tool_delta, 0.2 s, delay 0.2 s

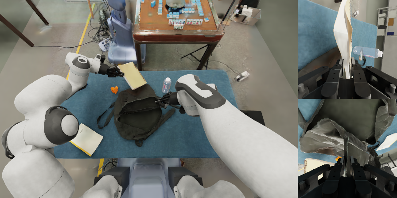R 52 688 275, -73 67 13, -43 -30 -85, 10. L -210 719 499, 82 57 4, 57 -82 2, 14. Camera 890, -1 92 39, 100 1 0

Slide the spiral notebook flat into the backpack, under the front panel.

R500500500500500500490 L504498501500501501486
